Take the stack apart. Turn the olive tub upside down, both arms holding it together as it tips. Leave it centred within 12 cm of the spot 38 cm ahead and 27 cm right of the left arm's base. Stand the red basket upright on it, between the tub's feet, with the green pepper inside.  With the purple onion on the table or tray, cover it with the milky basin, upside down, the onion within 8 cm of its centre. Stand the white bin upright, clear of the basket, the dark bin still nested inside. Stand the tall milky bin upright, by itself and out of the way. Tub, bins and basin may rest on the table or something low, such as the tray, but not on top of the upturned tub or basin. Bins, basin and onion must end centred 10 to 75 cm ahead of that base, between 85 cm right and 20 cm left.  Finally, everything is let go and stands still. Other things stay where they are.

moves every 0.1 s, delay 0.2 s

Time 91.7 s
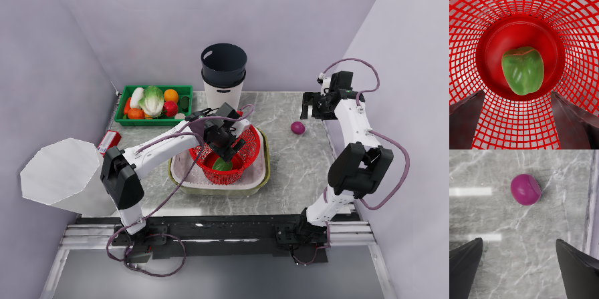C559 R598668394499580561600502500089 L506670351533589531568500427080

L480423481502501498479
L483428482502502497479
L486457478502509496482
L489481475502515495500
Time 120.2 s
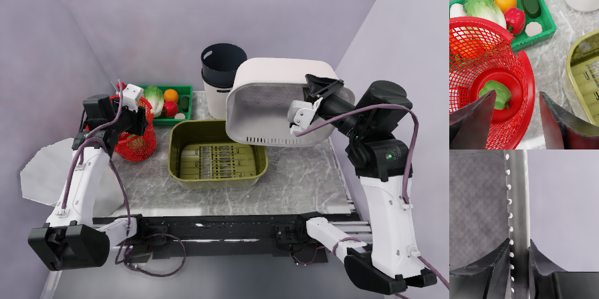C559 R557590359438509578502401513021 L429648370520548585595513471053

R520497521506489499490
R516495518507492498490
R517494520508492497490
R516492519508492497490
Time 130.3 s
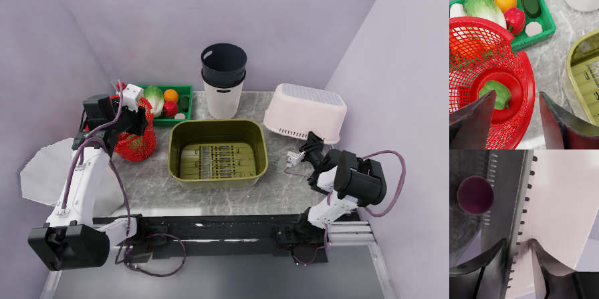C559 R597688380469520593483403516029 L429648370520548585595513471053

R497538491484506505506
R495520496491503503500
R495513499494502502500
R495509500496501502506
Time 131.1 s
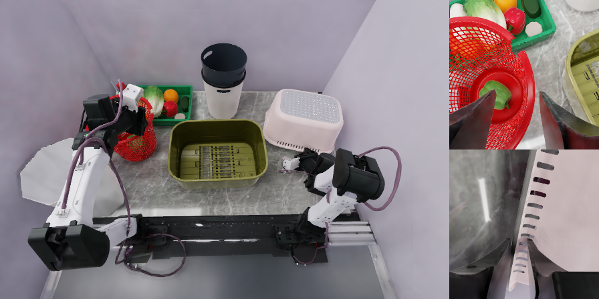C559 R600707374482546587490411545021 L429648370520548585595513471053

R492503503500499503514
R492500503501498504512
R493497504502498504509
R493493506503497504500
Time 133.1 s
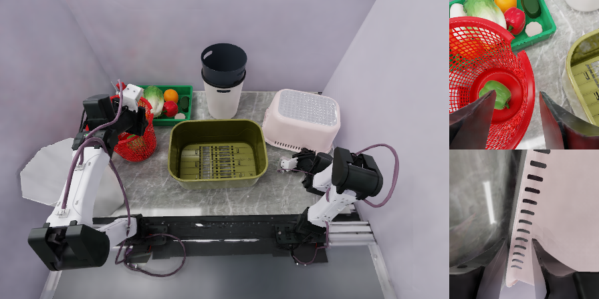C559 R597709374481547586492412546031 L429648370520548585595513471053

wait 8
R501500492
R501500484
R501496474
R499494466
R496486464497498501500
R492482466495497502500
R489487469492496503500
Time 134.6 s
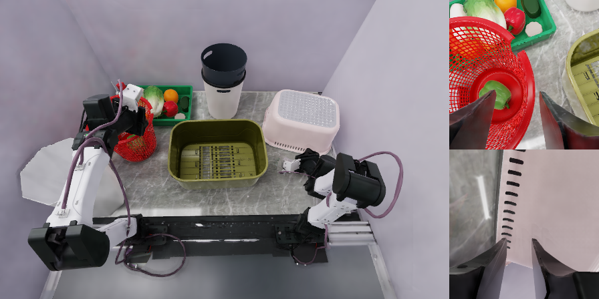C559 R600701370485541590491409540031 L429648370520548585595513471053

R487494469488496506500
R486505469482497509500
R487508472480497510500
R485497482481498511505
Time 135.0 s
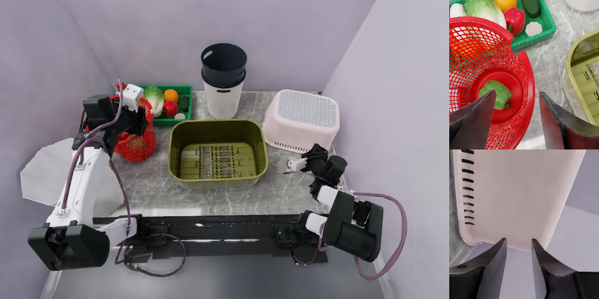C559 R600686366486535593487407533031 L429648370520548585595513471053

R482495488480499514505
R479497492478499516500
R476498499476501519510
R476499504475503520509
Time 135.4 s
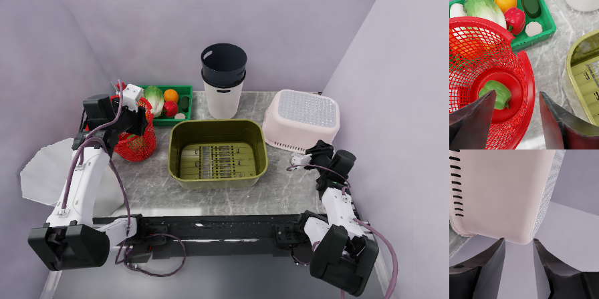C559 R598673364483539590490408538035 L429648370520548585595513471053

R476500508474505521507
R484512502477505517500
R484514502476507517508 L510497502497503501500
R481511503475507517508 L519494503495506502500
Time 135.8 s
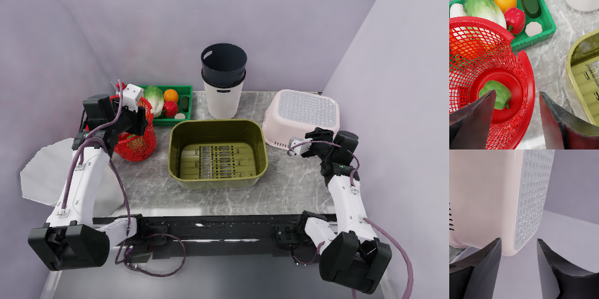C559 R591663370477545586500411546044 L429648370520548585595513471053

R477504508476506517506 L524491504493508502500
R472501511475506518505 L534485507491511503500
R470507509472508518505 L540484506489514504500
R474515503472507515500 L535488504489512504500
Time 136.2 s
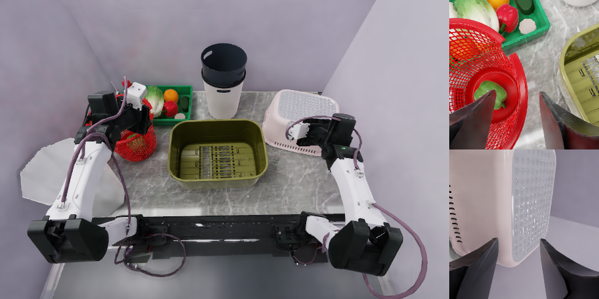C559 R586657375473552581512418556052 L433648372523553582593512466053

R470522502470507514500 L534497503486514505500
R468527499468507514500 L532503501484514506500
R472528496471506511500 L526502501487512505500
R469531496470506510500 L526509501486514504500
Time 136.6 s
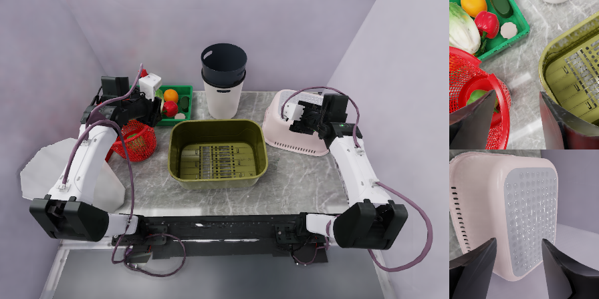C559 R576653382468562572525432569056 L445644376532563571587510451053

R467534492469507509500 L524514499485515504500
R471531492472505508500 L521509500488514503500
R467532493471505508500 L523517502487517503500
R467534492468506508500 L521524500485519503500
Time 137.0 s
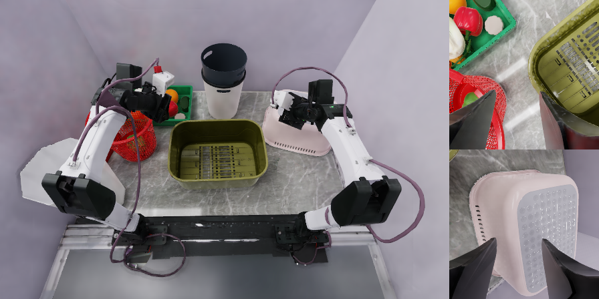C559 R565655387464571561531448579056 L451648379536573558580507441053

R472528491472505506500 L518518500488516502500
R468530491471504507500 L516525502487517502505
R468532487469504507500 L514530500486518502505
R470527488471504507500 L513524501488517501500
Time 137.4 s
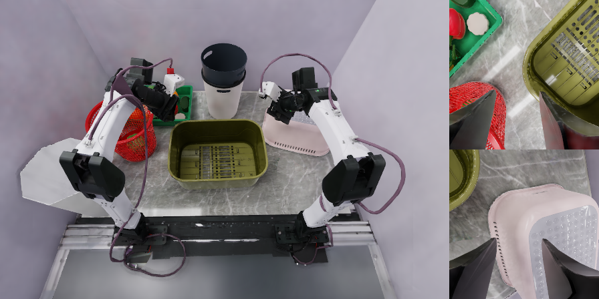C559 R557658390461577551536462585056 L453655382539580545573502432054

R467527488472503507500 L511524501489515500500
R470528482472502506500 L508519496491513500500
R473524482473502506500 L507512496493511499500
R475522482475502506500 L507507497495510498500
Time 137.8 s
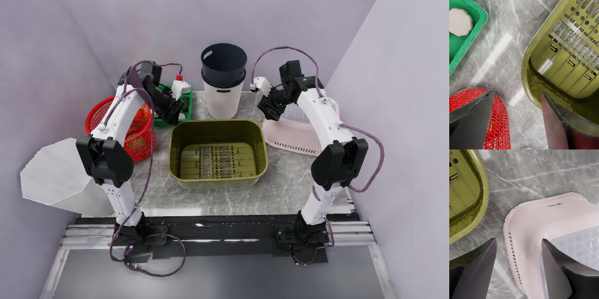C559 R547662393458582538541480589056 L455666384541587528564495423058

R482522480478501504500 L507503497496508498500
R485521478479501504500 L508500495497506498500
R486519478480500503500 L507497495497504498500
R486517481482500503500 L507495495498503497500
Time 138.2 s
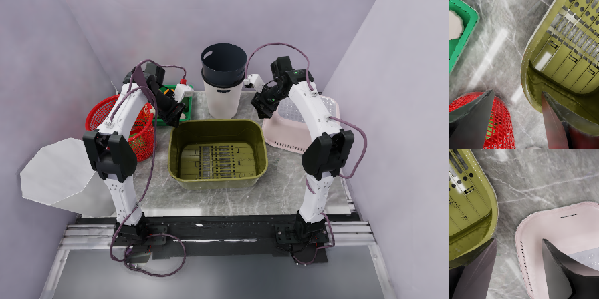C559 R542664395455584530543491590056 L455670385542588523559493419058

R485518482482500503500 L507495495498503497500
R486519480482500503500 L507496495498503497500
R486519481482500503500 L507497496498502497500
R488518480483500502500 L505498497
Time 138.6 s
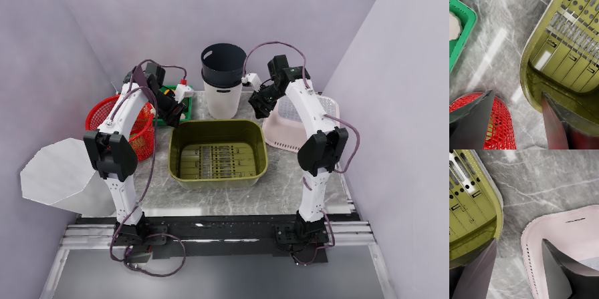C559 R539664395453584527544496590056 L455669385542588522558493419058

R491516480484499502500 L503500497
R493516479485499501500 L501500498
R495515479486499501500
R496515480487499501500
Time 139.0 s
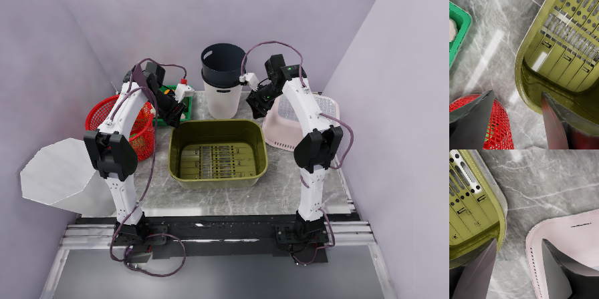C559 R537665396452585524544500590056 L456668384545587520557490418058

R496515480487499501500
R496514482489499500500
R497511486491499500500
R498506490494500500500
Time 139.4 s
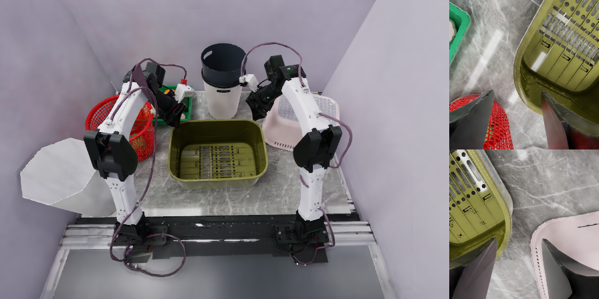C559 R537667394451585519544505590056 L456668384545587520556490418058

R500503494497500500500
R501501498
hold
hold
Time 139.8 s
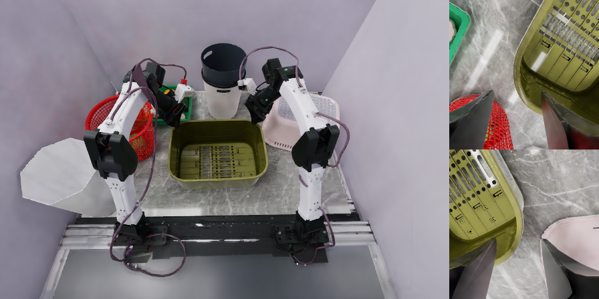C559 R536669390451586513544511589056 L456668384545587520556490418058

hold
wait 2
R501498501
R501497502
R501497502
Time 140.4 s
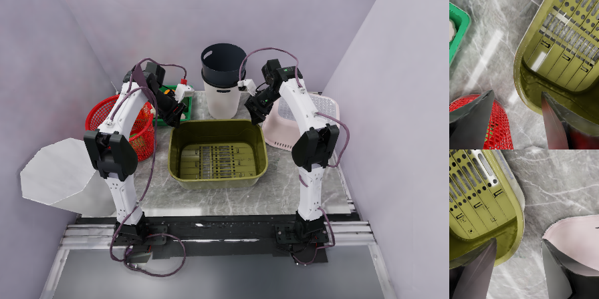C559 R536670390452587512544512589056 L456668384545587520556490418058

R501496502
R501497502
R501497502
R501497501
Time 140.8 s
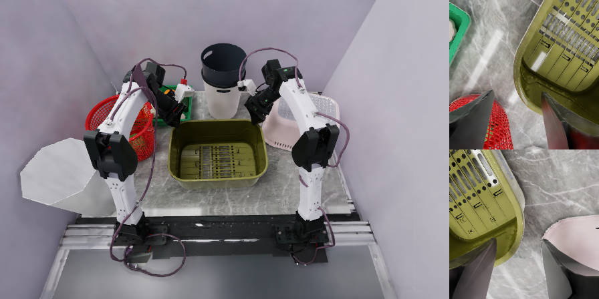C559 R536670390451587512544512589056 L456668384545587520556490418058

R501496501
R501496500
R501496500
R499505500 L502509502
R497514500 L505517503
R497514500 L505517502
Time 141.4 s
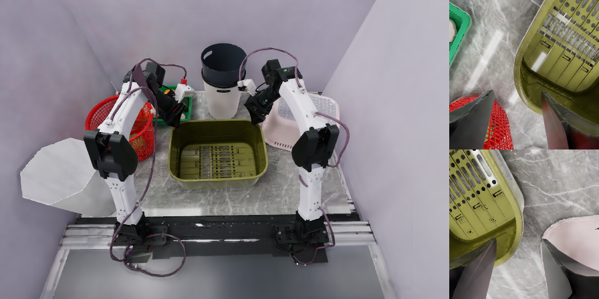C559 R536670390451586513544512589056 L457668384545587521556490418058

R494514502 L507520501
R491511505 L509517502
R490511504 L509519502
R490509503 L508518500
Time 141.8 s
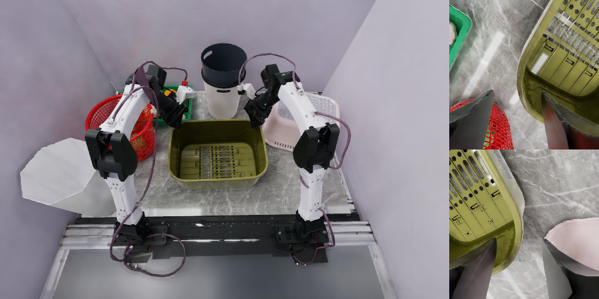C559 R536675390452587512544512589056 L457672385545587521557491418058

R491506503 L506517500
R492505503 L505517500
R493507502 L505518499
R493508501 L506520499497500502500
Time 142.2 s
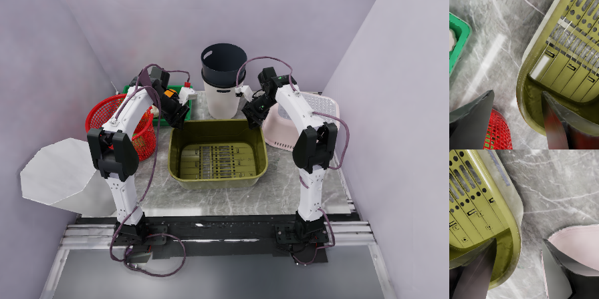C559 R534678391451586513543512589056 L460674386546586523556492418058

R492509501 L506520498497501502500
R493508501 L505519498497501502500
R495505501 L503517497497500502500
R497504501 L501514497497500502500
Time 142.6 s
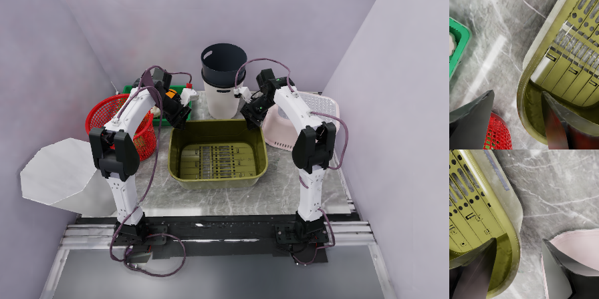C559 R532680391451586513543511590056 L461677387546586523556492418058

R498504500 L501512496497500502500
R498504499 L501512496496500501500
R498504499 L501512496496500501500
R498504499 L501511496497500501500
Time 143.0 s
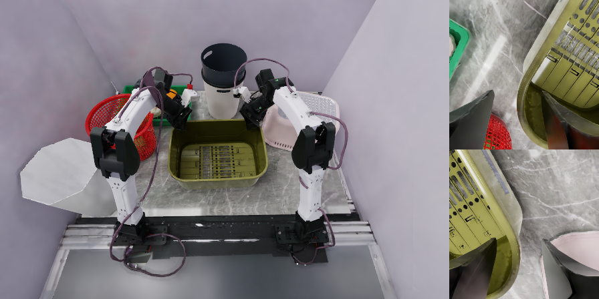C559 R532680392450586514543511590056 L461677387545586523556492418058

R499504499 L501508496
R500504499 L501503497
R501504500
R501503500 L500497501
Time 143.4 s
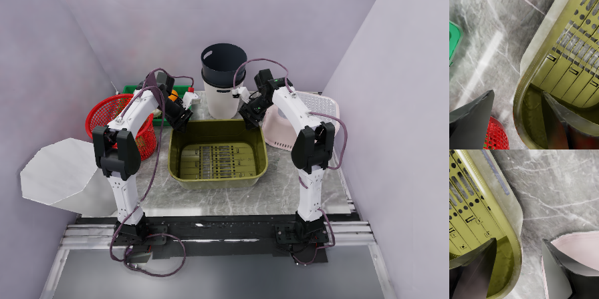C559 R531680391451586514544510589056 L461681386544587520556490418058

L499498501
L499498501
L499498500
L499498500
L499498500
L499498500
L499498500
L499498500
L499498500
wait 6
R500501500500500500460 L500498500500500500460
R500501500500500500460 L500498500500500500460
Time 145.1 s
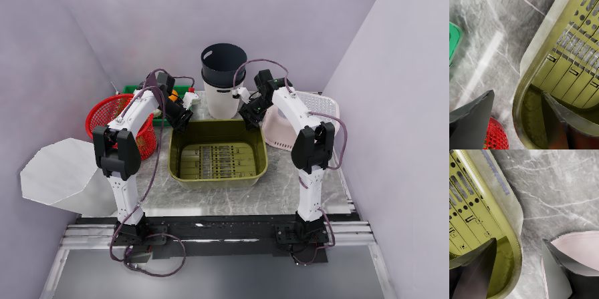C559 R531681391451586514544511589056 L461681386544587520556490418058

R500501500499500500460 L500498500500500500460
R500501500499500500482 L500498500500500500480
R500501500500500499487 L500498500500500500485
R500501500499501499488 L500499500500500500489
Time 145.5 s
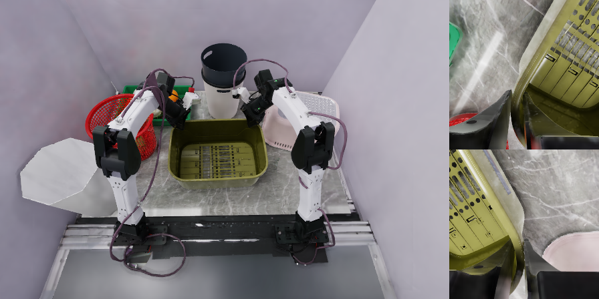C559 R531681391451586514543511590013 L462681386545587520556490418012

R500501500499501499488 L500499500500500500489
L500499500500500500489
R502488497504501497490 L501486497504500503490
R504475494508502496490 L502473495508500505490
R506462491513502494490 L502460492513500508490
R507448487517503492490 L503447489517500509490
R509436485521504491490 L504438486520499509490
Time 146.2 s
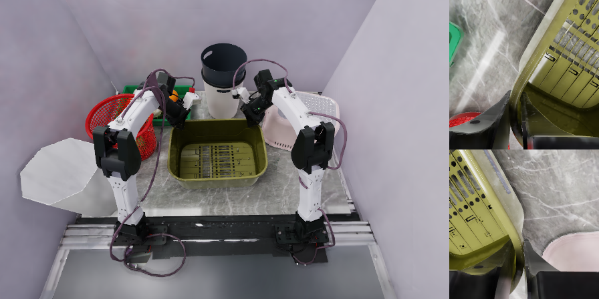C559 R531680391452586514543509590013 L462680386542588521556493417011

R509431485523506491490 L505438485520498510490
R510433484523507491490 L506446484519497510490
R511437484523509491490 L506455485517496511490
R511442485524510492490 L505461486517494511490
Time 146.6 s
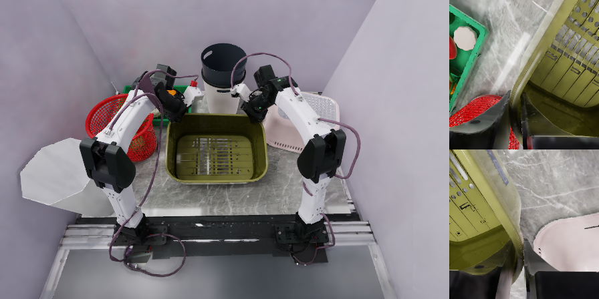C559 R533668387459587527542491590012 L462663383534586538554515417011

R510444485525511492490 L504464487518493511490
R509445487526511493490 L503465488519491511490
R509443489528512493490 L502463491522491511490
R510445493530511493490 L502464495524491510490
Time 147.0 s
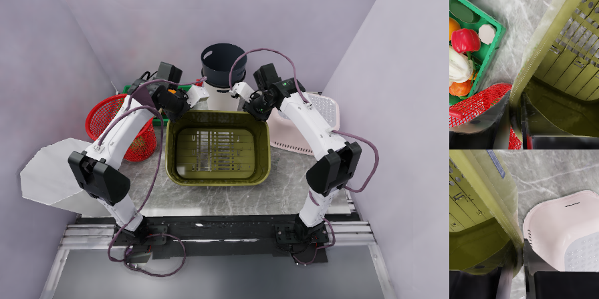C559 R536657382471586542543472586012 L464652378524583551552533421011

R510447494531511494490 L503467498526492509490
R509450496533509496490 L501471501527492507490
R508451498535508498490 L500474505529493506490
R507454501536507500490 L499476508530494504490
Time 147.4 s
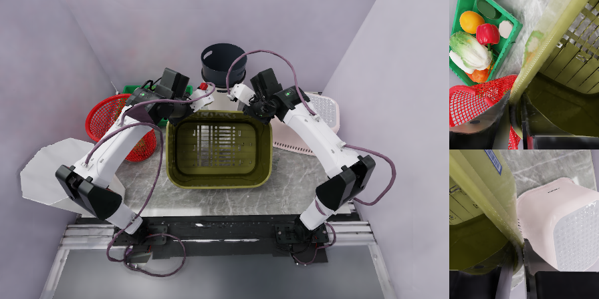C559 R538649376482578560544452576012 L465643371513574566550552431012

R505454504538506502490 L498476511532494503490
R504454506539504503490 L497475514534494503490
R503453507540503503490 L497474514535493502490
R503450507540503503490 L497471514536493501490
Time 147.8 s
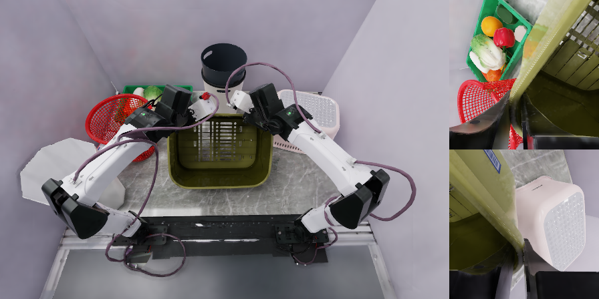C559 R538648374485567573546439565012 L466643369512563577549564441012

R502448507541502503490 L496468514536493501490
R501449505540502503490 L495468512536493501490
R501449503540501504490 L495467511536493500490
R501448500540501503490 L495466508536494499490
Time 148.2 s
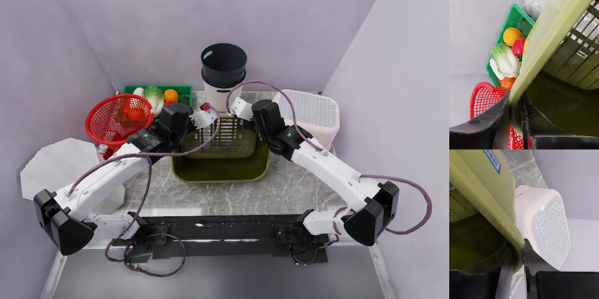C559 R539647374486545588546424546013 L466643369512541590548577459012

R501447498540500504490 L495464505536494499490
R501445495540500504490 L495462502536494498490
R501443491541500504490 L495461498537494498490
R501441488541500504490 L494459495537494497490
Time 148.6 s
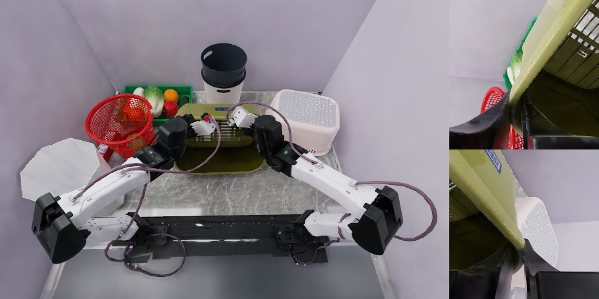C559 R539648374486525596547416528013 L467644369512520597547585476012

R500441485541499504490 L494459492537494497490
R500444484540499504490 L494462491536495496490
R500449483538499504490 L494467490534495496490
R500461485532499504490 L493479492527495496490
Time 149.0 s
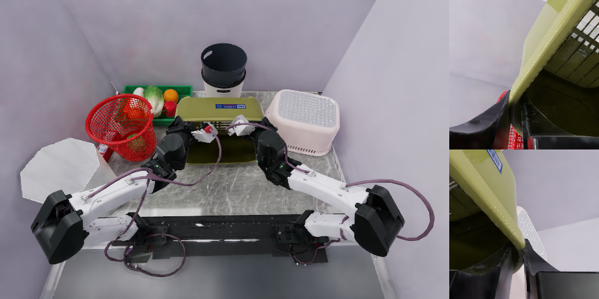C559 R539646373486504599547412510013 L467642368511500599546589495012

R499470485526498504490 L493486492521496496490
R500474486521498504490 L493490493516496496490
R500476487517498504490 L493493494513497495490
R500479488515498504490 L493496495510497495490
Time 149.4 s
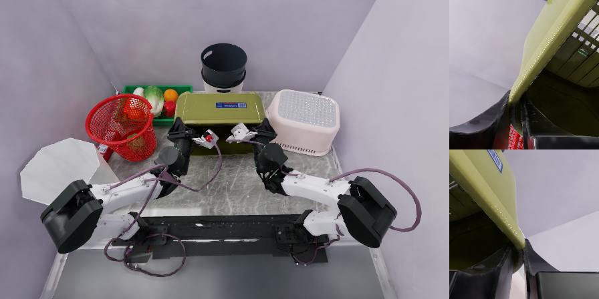C559 R540647372487486598547412494013 L467643367511482598545589511012

R499481488513498504490 L493498495509497495490
R500483488512498504490 L493498495508497495490
R500486489511498504490 L494501496507497496490
R500489490509498504490 L494502497505497496490
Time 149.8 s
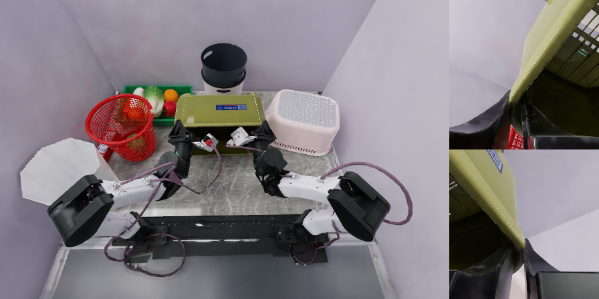C559 R540649371487483598547412491013 L467646367511479597546588514012

R500490491508498504490 L494502497504497497490
R500493492506498503490 L494504497503497497490
R500496492505498502490 L495507498503497498490
R501499492505498502490 L495510498502497498490
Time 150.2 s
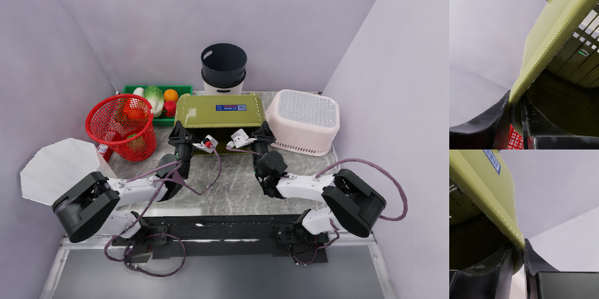C559 R539649371487479597548413488013 L467646366510477597547587516012

R501502493504499501490 L495511498502497498490
R501502493503499501490 L495511498
R501502494 L495510498
R501502494 L496510499
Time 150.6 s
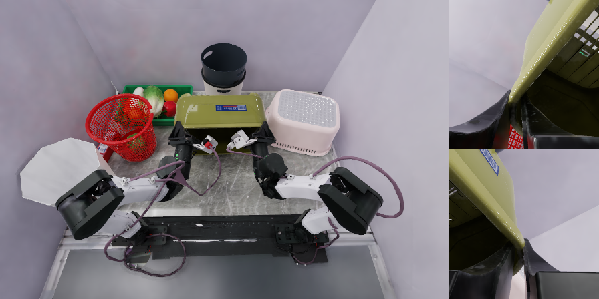C559 R539648370487476596549414485013 L466647366509474596549585518012

R501502494 L496510499
R501502494 L496510499
R501502495 L496510499
R501502496 L496510499
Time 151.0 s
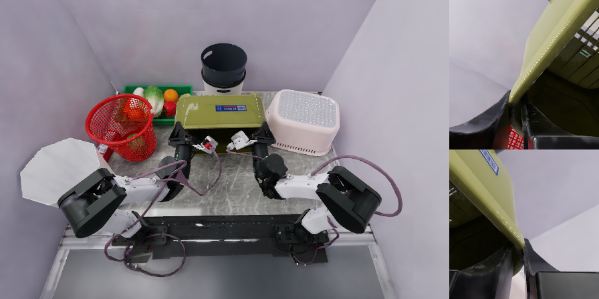C559 R539648370487475596550415484013 L467647366509473596549585519012

R501502498 L497509500498498501490
R501502499 L497509501497498501490
L498509501497499501490
L498509501497499501490
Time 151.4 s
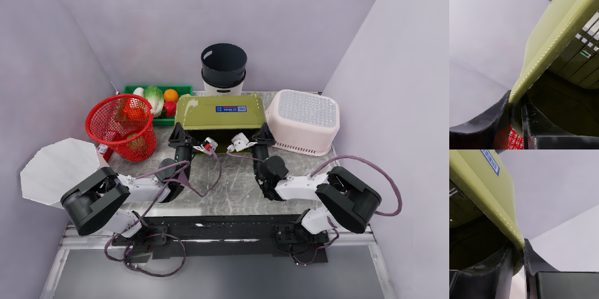C559 R539649369486474595549414484012 L466647365509471595550584521012

R501508489496499501504 L498515490494499501504
R501513478493499501500 L499520479491499501500
R501519468491499501500 L498526469488498501500
R502524465488501501500 L498530465486498501500
R503528467486502501500 L498533466485498500500
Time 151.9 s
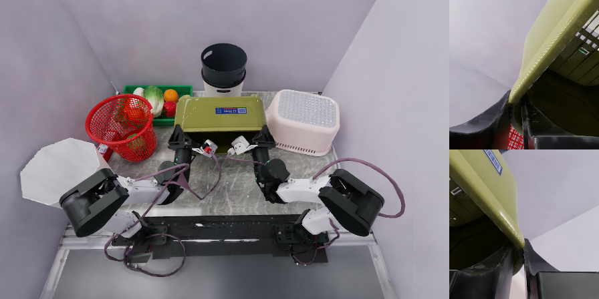C559 R539649365484474595549414485013 L466648362509472596549585520013

R503532468485503500504 L499536466484499500500
R503536468484503500500 L499538466483499500504
R503539468483504500500 L500541466482499500500
R503542469482504500504 L499543466482500500500
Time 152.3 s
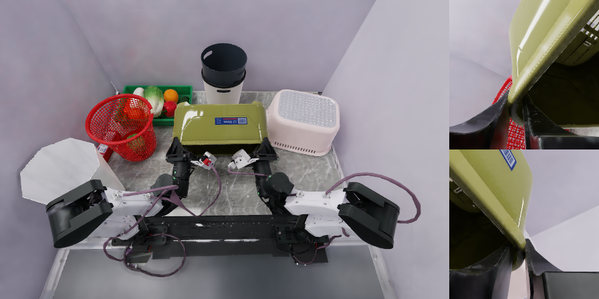C559 R538653352481482597549413493017 L465653349507482598549586513015

R502545470481504500500 L498546467482500500504
R501550472481504501500 L497550469483500500500
R500553475482504500504 L496552471483500501504
R499557484485504500500 L493557481486499501500
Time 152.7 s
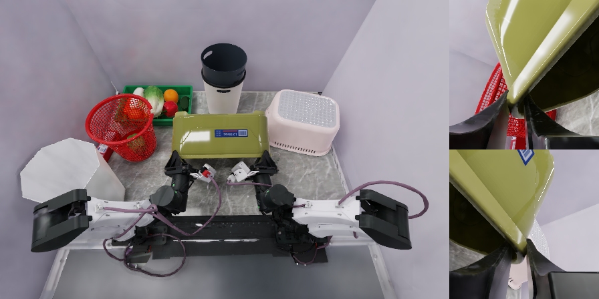C559 R538659341482493598548412503020 L465659339507494600550587502018

R498558492488504502504 L492559490488500501504
R496560502489502501500 L492561499490501499500
R495556507491501502500 L495555505492502497500
R493544511493500506500 L500544509493504492500
